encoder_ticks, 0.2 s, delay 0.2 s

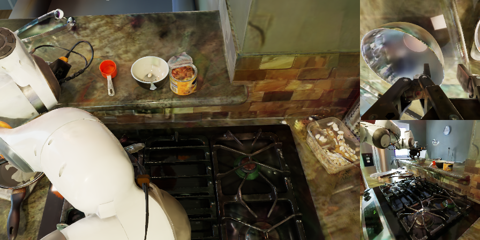R joints 9 44 30 -67 -27 138 -31, 767 416 221, 45 27 -85, -86 38 -33, 42. Camera 150 -3 873, 61 -1 -79, -3 -100 -1
2146,2545,2390,1282,1743,3618,1701,42

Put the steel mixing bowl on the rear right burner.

2164,2550,2372,1301,1741,3613,1707,2
